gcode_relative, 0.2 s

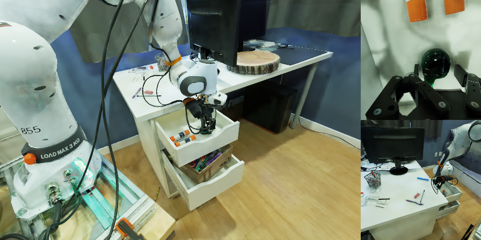R 556 -73 -127, 0 1 -100, 48 88 0, 67. Camera -33 -487 432, 58 59 -57, 66 -74 -9

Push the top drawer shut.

G91 G1 X0.6 Y0.4 Z32.8 A0.0 B0.0 C0.0 S66.0
